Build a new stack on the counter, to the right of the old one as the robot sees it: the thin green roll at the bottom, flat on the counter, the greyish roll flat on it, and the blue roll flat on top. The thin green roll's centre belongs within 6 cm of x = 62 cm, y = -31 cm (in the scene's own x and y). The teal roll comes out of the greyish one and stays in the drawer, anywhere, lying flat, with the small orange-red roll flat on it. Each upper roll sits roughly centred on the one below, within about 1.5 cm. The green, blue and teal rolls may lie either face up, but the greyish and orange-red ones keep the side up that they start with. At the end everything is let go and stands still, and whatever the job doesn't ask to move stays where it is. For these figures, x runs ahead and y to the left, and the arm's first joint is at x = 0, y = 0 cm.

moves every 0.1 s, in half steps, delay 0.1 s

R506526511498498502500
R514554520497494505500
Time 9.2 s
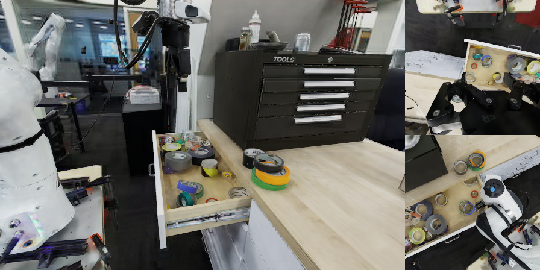C521 R483523394499600499457501590084e378439342

R520578531495490507460
R523594537492486510460
R525600538490482512460
R527598538490480512466
R531594535490478512476
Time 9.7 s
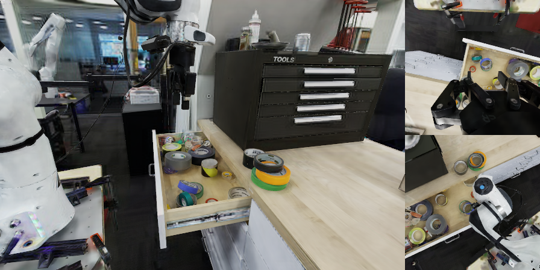C521 R485539400493600494451502587053e389436348

R533590535488478512485
R537586534488476512494
R537588536486476515500
R539588536486476515500
R539590536486476515500
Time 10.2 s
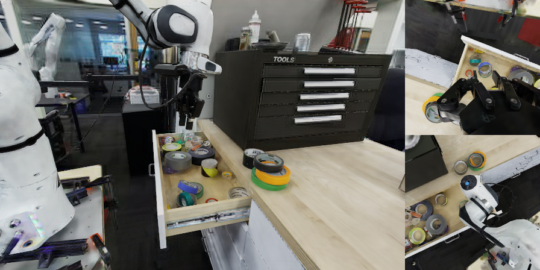C521 R488555405484598486441502580038e407436358

R539592536488474512500
R539592536488474512500
R537592536488476512500
R537592534488476514500
R539592534488476514500
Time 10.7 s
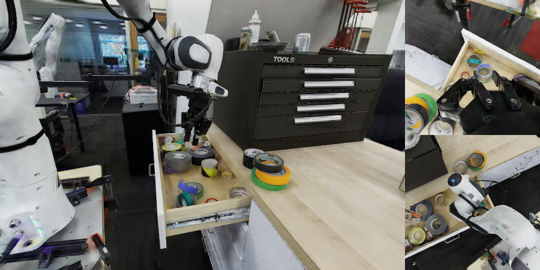C521 R492572411478595477431501572038e424442370

R538594532488476514500
R536594530488478512500
R534594529488478512500
R529594527488478512500
R527594526488480512500
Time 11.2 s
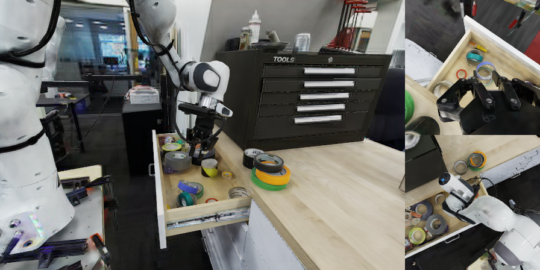C521 R496590416474591469422499563038e440452380

R524592518490484510500
R521586513493490505500
R518566507494492503500
R514554501498494500500
R514542500
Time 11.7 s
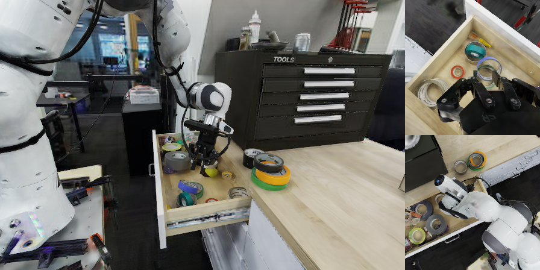C521 R497605419471588464420498559038e449463387

R511536496
R511532494
R511526492
R511524492
R511516492
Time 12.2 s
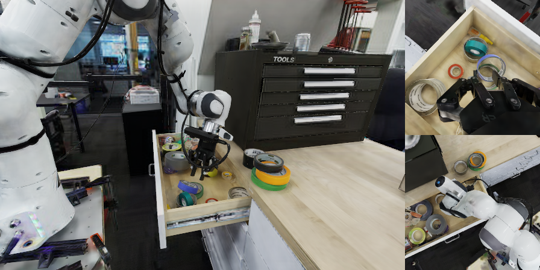C521 R497611419471589464419497559038e451466389

R511514492
R510514490
R508516488
R508514488
R508510488
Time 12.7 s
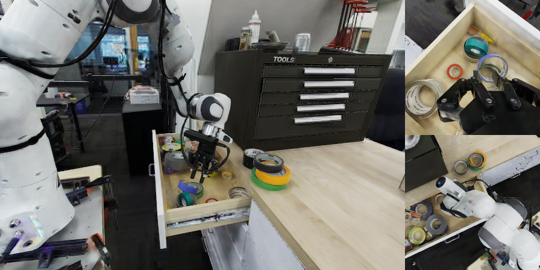C521 R496614418471589464419497559038e452468390

R508506490
R509502492
R509500492
R507500493
R503500495
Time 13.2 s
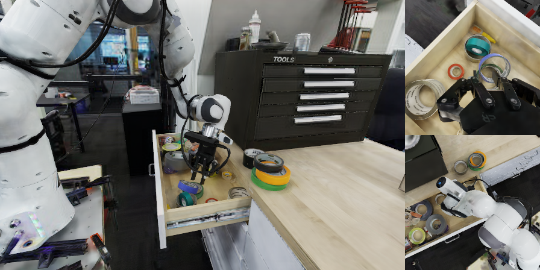C521 R498615418472589464419498558038e453468390

hold
hold
hold
hold
hold
hold
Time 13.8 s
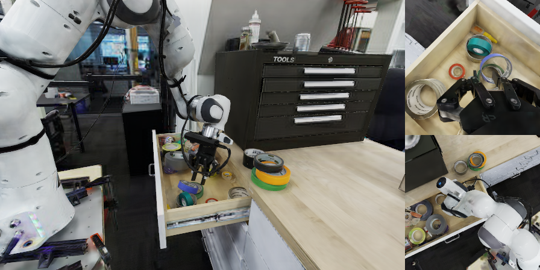C521 R498615417472589463418498557038e453469390

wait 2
R496516489499502504500
R494536477495504507500
R487550472497504507500
R485560472497502507500
R489548484
R493532493
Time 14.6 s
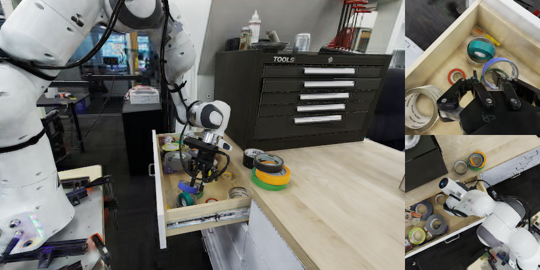C521 R495621413470587461419498558038e454471391

R500516500
R505506503
R505502503502500502462
R505502503502500502462
R505502503502500502465
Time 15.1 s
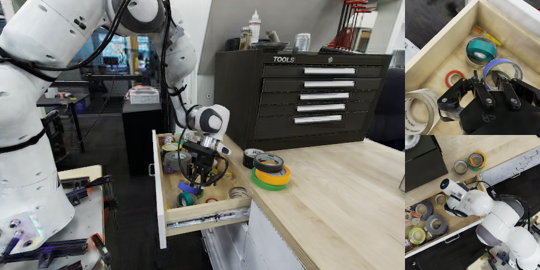C521 R495623412470587461419498558026e455472391

R505502503502500502475
R503502504502500502484
R500504502502500502493
R498504502500500502494
R498504502500500502494
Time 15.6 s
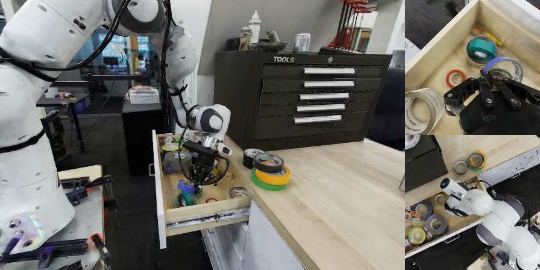C521 R495623412469587462419497559006e455472391

R498502502500500502494
hold
hold
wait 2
R505472503
R510444508500502500494
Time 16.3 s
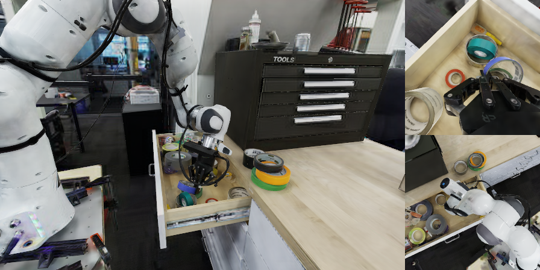C521 R496623413469587462419497559006e456472390

R520420498502504498494
R527402489503508495494
R533398468503510495494
R534400453505512495494
R534412441505514495494
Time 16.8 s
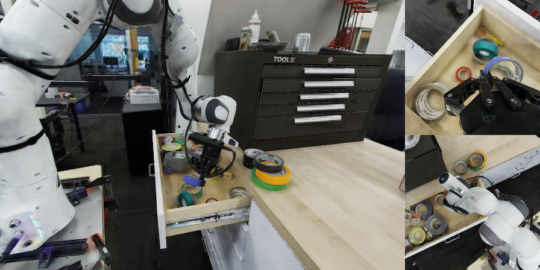C521 R504611411471589464421499561006e454467386

R531422434507514493494
R528430430507514493494
R527434432507514493494
R529438432507514493494
R531440434509516492494
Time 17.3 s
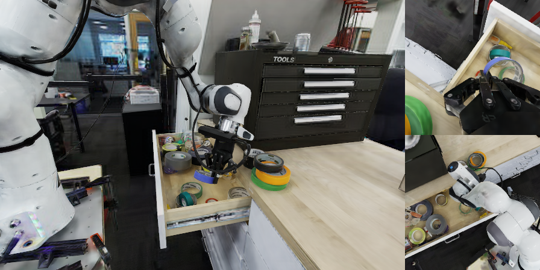C521 R513602399472590467425501566006e452462379

R531444436509516492494
R533446435511516492494
R535448435510516490494
R535452437510516490494
R539454436512516488494
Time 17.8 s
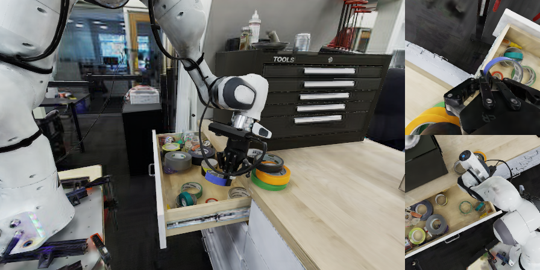C521 R524594384474593473432503574006e451458372

R542456438512516488494
R544456439512516488494
R546458439512516488494
R550458440510516488494
R550460440510516488494
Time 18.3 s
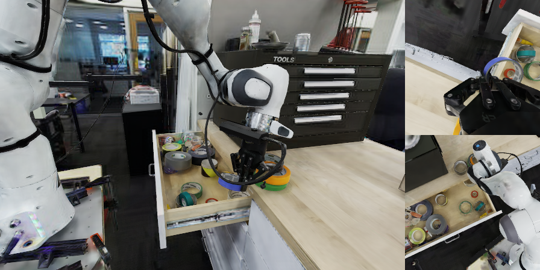C521 R533588370477595479440503580006e451456366

R553462442510516488494
R555466442512514488494
R557468441512514488494
R558472439512516488494
R562474438510516486494
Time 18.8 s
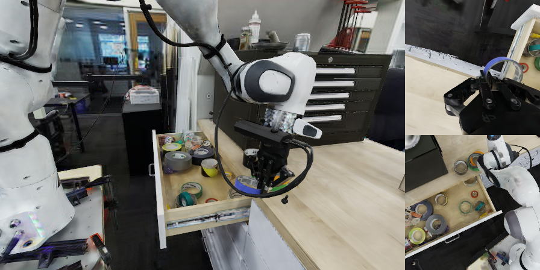C521 R543582356481597485447503585006e453456361

R564480438510516486494
R566484437510514488494
R568486437510514488494
R568488439510514488494
R570490437508514488494
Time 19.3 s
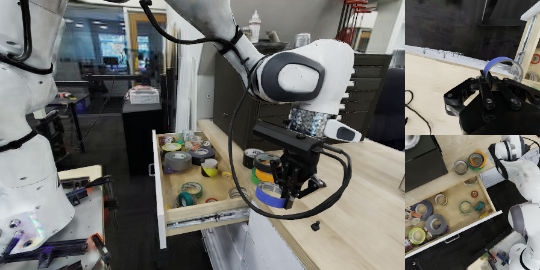C521 R553579342486599490456503590006e456459356

R572490436508514488494
R572492438508514488494
R572494438508514490494
R570496437508512490494
R570502437508512490494
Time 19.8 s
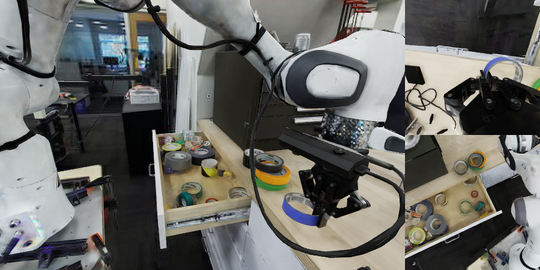C521 R564578327492600494464503593006e461464350

R570506437509512492494
R566514439509512492494
R564520448507510493494
R553518464507508495494
R541526480505506495494
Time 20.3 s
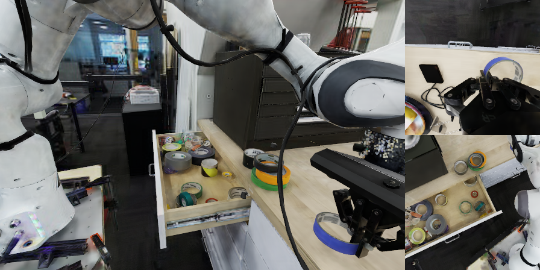C521 R573581315496600497470502595006e466472345

R533526492506504497494
R528526499506504497494
R525522502505504495494
R521518502505504495494
R519512505505504495494
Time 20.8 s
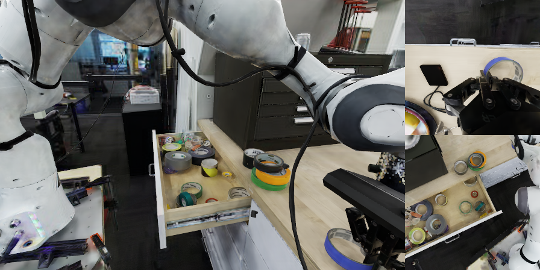C521 R577587311497600498473501596006e470479342

R519510507505502495494
R518510509505502495494
R516512511503500495494
R515510514503500493494
R515504514503500493494
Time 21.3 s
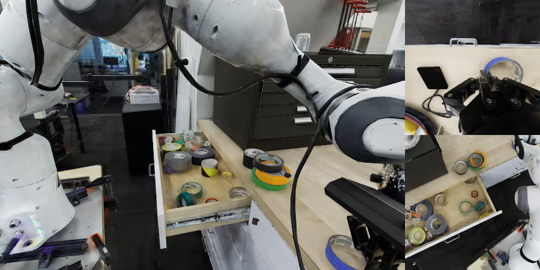C521 R578591310497600499474500597006e471482341

R515500514503500493494
R512494512503500495494
R512492512503500495494
R512492512503500495494
R512494512503500495494
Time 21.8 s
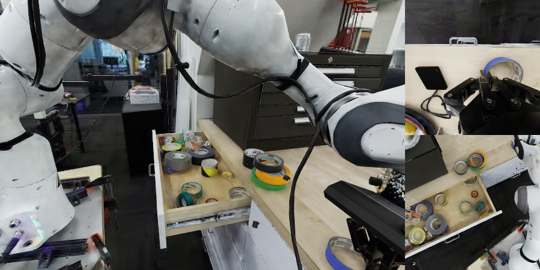C521 R578592310497600499474501597006e472482341

R510494510
R506496509
R503498506
R501498504
hold
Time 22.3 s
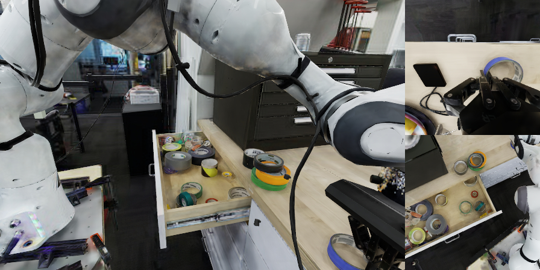C521 R580591311499600500474499597006e472482341

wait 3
R498498498
R497498496
R501504496
R503508495
R506508497
R506514497
R506518497
R506522497
R508524497
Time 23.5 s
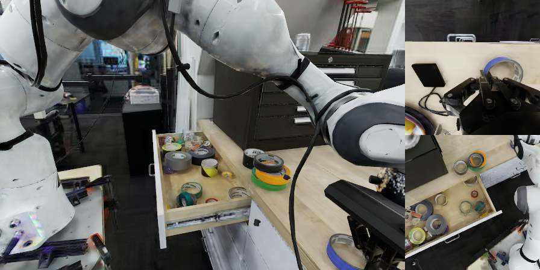C521 R580592311499600500474500597006e472483341

R508524497
R508524499
R500500500
hold
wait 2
R498500500500500500522
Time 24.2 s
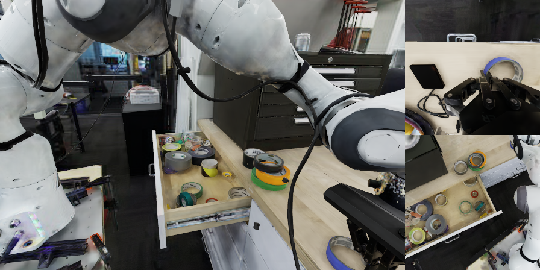C521 R580593311499600500474500597006e472484341

R498500500500500500522
R498500500500500500522
R498500500500500500513
hold
hold
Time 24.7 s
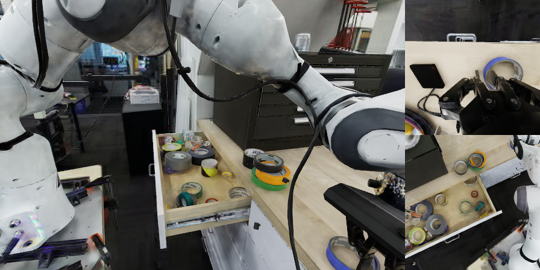C521 R580593311499600500474500597028e472483341

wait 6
R498470500
R498440500
R488420514500500502510
R473410531501500504510
R453424553501500504508
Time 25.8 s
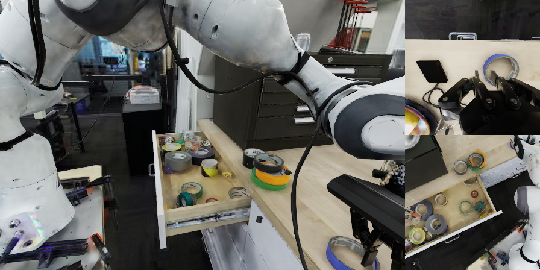C521 R581585312501600500474500596038e470479343

R437444568
R426466576501502506500
R424480576499504504500
R424490574498506502500
R426494574496506503500
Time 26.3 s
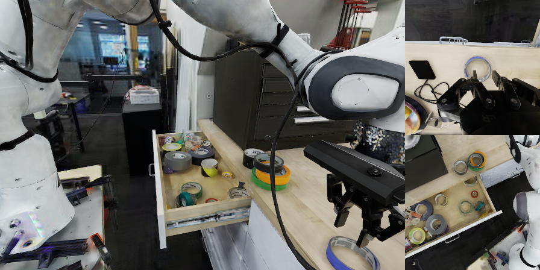C521 R571578326500600502472498596038e463467348

R426496574496506501500
R428498574496504501500
R429498571494504501500
R431500571494504501500
R433500571494504499500
